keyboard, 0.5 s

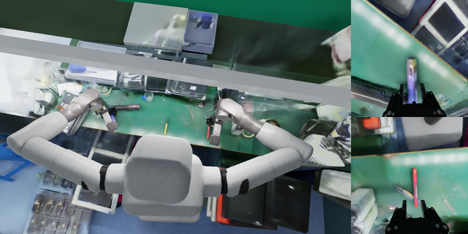R 213 1056 296, 0 100 1, -97 0 24, 32. L -386 1118 371, -1 100 1, -87 0 -49, 36. Camera 1139, 0 95 31, 100 0 0

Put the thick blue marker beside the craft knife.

R> x1 L> r6 x36
